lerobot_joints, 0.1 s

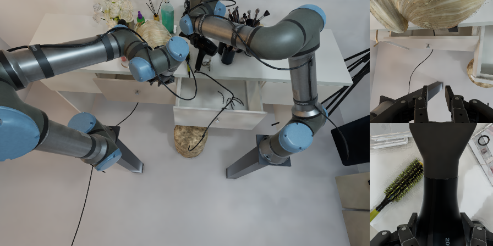R joints -44 -130 -69 -75 84 -9, 621 -40 92, 5 -11 -99, 82 -56 11, 71. L joints -136 -81 -117 -82 113 -54, 230 168 206, 20 37 -91, 12 -93 -35, 32. Camera -277 11 935, 39 1 -92, 6 -100 2
{"right_j1.pos": -43.8, "right_j2.pos": -130.0, "right_j3.pos": -68.7, "right_j4.pos": -75.5, "right_j5.pos": 83.9, "right_j6.pos": -9.0, "right_grip.pos": 81, "left_j1.pos": -136.4, "left_j2.pos": -80.9, "left_j3.pos": -116.8, "left_j4.pos": -82.4, "left_j5.pos": 113.1, "left_j6.pos": -53.9, "left_grip.pos": 36}

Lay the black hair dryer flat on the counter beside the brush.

{"right_j1.pos": -44.5, "right_j2.pos": -133.7, "right_j3.pos": -62.9, "right_j4.pos": -79.5, "right_j5.pos": 84.5, "right_j6.pos": -10.2, "right_grip.pos": 34, "left_j1.pos": -136.4, "left_j2.pos": -80.9, "left_j3.pos": -116.8, "left_j4.pos": -82.4, "left_j5.pos": 113.1, "left_j6.pos": -53.9, "left_grip.pos": 37}
